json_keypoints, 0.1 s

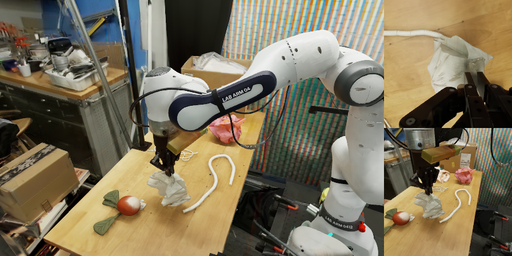R 524 292 220, -2 1 -100, 11 99 1, 7. Camera 125 773 784, 46 -71 -54, -84 -54 0
{"arm": {"points": [526.0, 291.2, 340.4, 522.0, 279.1, 220.4, 525.0, 305.5, 220.5]}}

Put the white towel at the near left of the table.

{"arm": {"points": [497.4, 305.9, 335.9, 497.1, 295.3, 215.9, 496.6, 315.7, 215.9]}}
